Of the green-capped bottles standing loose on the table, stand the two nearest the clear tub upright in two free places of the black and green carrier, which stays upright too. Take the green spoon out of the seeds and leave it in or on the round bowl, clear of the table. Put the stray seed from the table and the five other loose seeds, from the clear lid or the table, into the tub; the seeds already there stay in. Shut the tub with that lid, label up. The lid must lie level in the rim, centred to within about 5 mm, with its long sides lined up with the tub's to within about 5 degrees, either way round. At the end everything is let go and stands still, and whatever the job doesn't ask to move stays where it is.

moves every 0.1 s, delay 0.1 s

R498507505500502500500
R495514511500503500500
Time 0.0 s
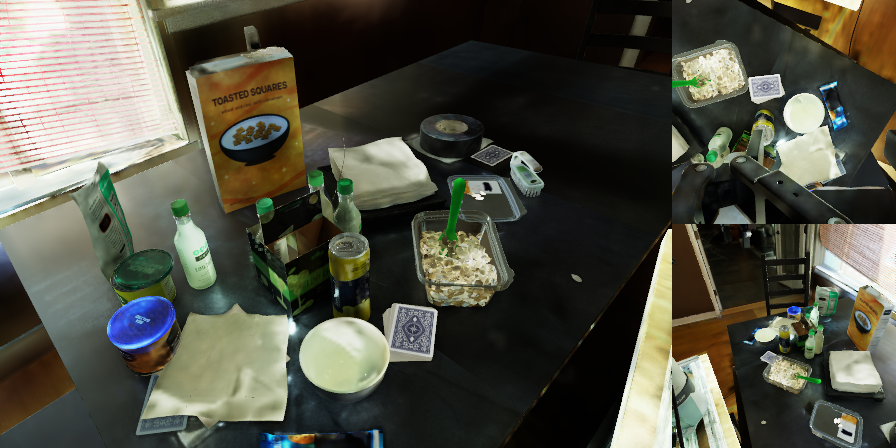C537 R525508339508599493464496407087e633452307

R488534526501507501492
R482551540502511501492
R479565552503514501488
R478573558503516501494
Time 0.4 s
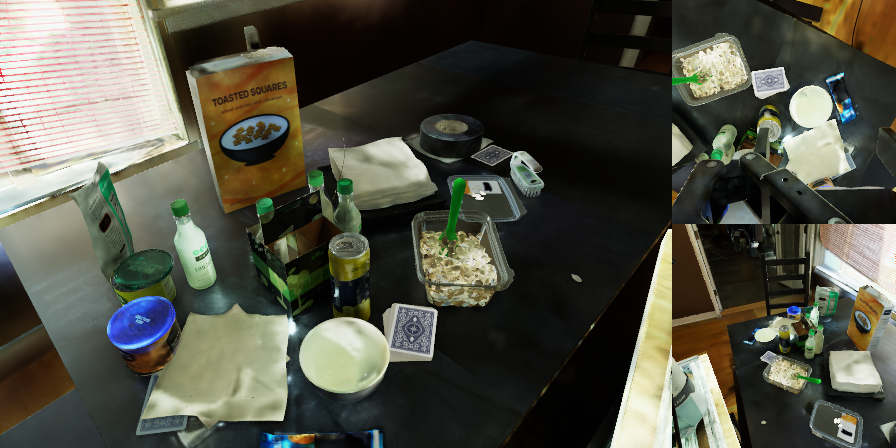C537 R521516345507600493459496409078e629451308

R477575560503517501489
R477575559503517501494
R477574559504517501489
R476573558504517501494
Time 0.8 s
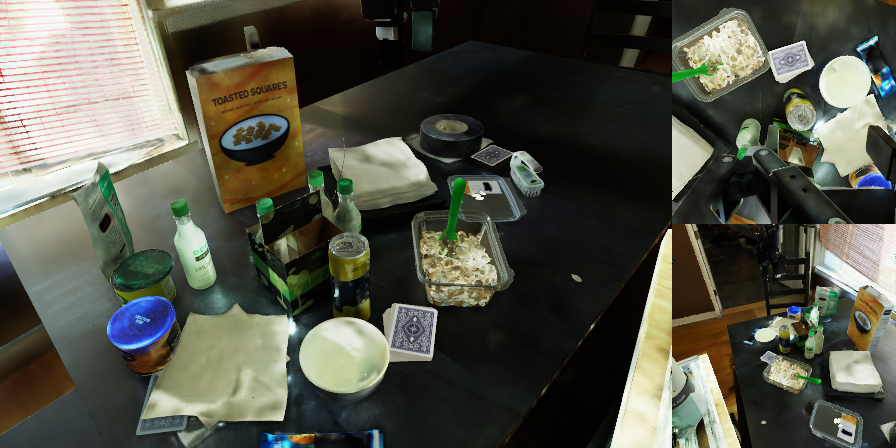C537 R514538362504600494445497417066e618449314

R475572558504516500489
R475572558503516500494
R474572559503516500489
R472572560503517501494
